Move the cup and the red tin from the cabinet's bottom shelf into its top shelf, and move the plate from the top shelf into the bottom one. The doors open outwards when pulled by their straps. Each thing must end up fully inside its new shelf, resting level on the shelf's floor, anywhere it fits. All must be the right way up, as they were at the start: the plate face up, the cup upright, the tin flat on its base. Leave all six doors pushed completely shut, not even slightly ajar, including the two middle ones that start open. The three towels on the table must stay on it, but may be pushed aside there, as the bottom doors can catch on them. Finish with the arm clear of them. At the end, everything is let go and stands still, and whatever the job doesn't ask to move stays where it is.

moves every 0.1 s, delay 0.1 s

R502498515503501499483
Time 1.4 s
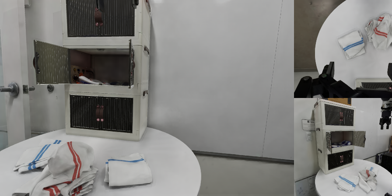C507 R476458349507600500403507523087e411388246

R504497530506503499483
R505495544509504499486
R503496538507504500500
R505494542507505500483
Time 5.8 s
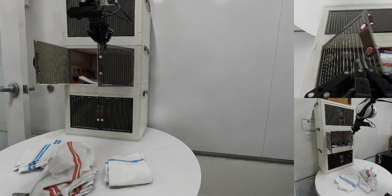C507 R445468425509586551402499520002e413393279

R489498543504498499498
R489497548504498498498
R492498541503499499498
R495498539
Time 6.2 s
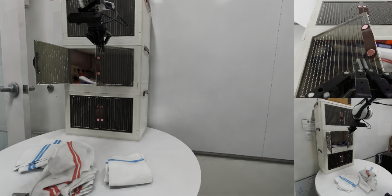C507 R441468434509584554401499517002e413395285

R498498536502500499498
R500497534
R500497530
R500497527
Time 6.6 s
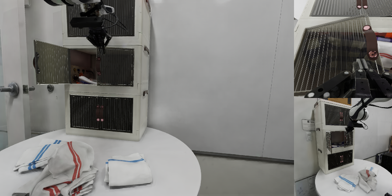C507 R440468442509583555401499517002e413398292

R500497520
R500498517
R501498515
R501498514
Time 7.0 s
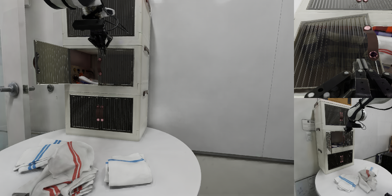C507 R440468446509582556401499517002e414401295

R501498514
R501498515
R501498513
R501498511
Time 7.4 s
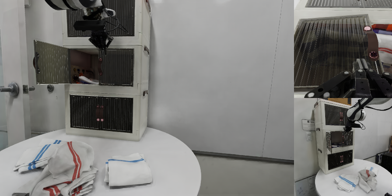C507 R440468448509582556401499516002e414402297

R501498509
R501498507
R501498506
R501499504
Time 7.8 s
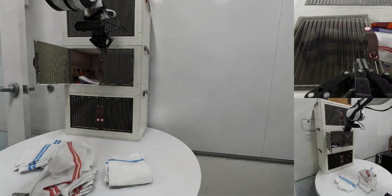C507 R440468450509582556401500517002e414403298

R501500503
hold
hold
hold
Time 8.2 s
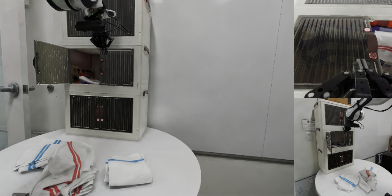C507 R440468451510583555401500517002e414404300

R501500498
R501499498
R501499498
R500499498
hold
R499499498
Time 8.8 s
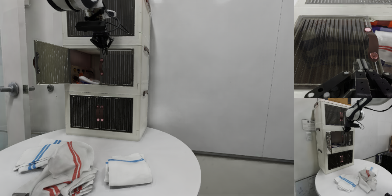C507 R440468451510583555401500517002e414403299

R499499498
R490495487500499500498
R481491477
R472487466500498500498
R474489465
R467490466499497500498
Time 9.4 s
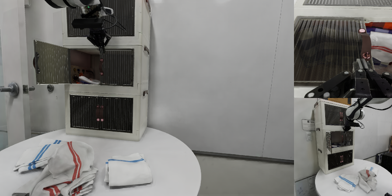C507 R435465447509583555401500515002e413401295

R462492468498496500498
R456493470497495500498
R464496475497496501498
R463495477497495501498
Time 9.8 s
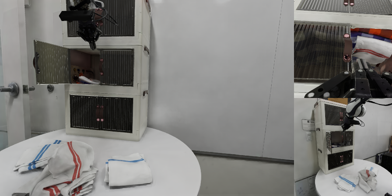C507 R424461441506584554401500511002e411397289

R462496478497495500498
R457495479496493500498
R463496481497494500498
R462495482497494500498
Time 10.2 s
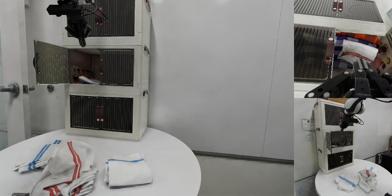C507 R412459437502586552400500504002e409395286

R462495481497494500498
R458495481497493500498
R464496483497494500498
R463496483497494500498
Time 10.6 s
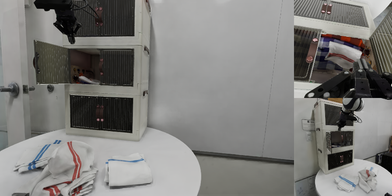C507 R400457434499587549400500498002e407394283

R462495482497494500498
R458494482497493500498
R464494485497494500498
R463493486497494500498
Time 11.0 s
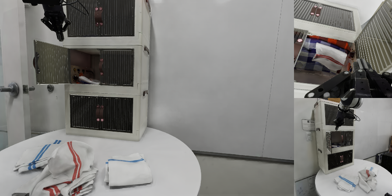C507 R388455430496588546400500491002e405394281

R462493487497494500498
R457492487497493500498
R464493490497494500498
R462497495498495500498
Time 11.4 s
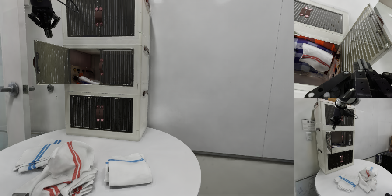C507 R377453426493590543401500484002e403393280

R460501500498497500498
R455505504498497500498
R462506507
R470520510
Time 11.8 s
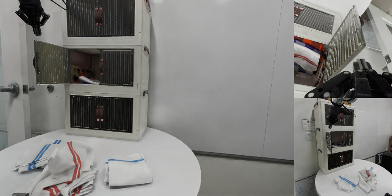C507 R366452425492591542402500481002e402394282

R478533511
R483540512
R499538507
R514535500502501501498
